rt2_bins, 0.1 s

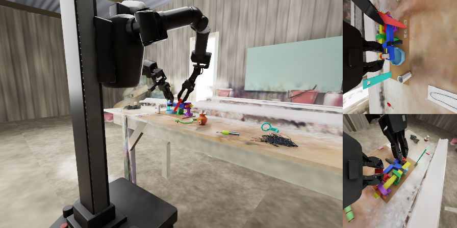R 466 -76 122, -3 52 -85, 48 -74 -47, 18. L 505 44 109, 51 -11 -85, 19 98 -1, 25. Camera -577 -840 258, 76 62 -18, 63 -77 0

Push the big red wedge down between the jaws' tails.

0 128 128 128 127 128 127 246 128 128 128 128 128 128 231
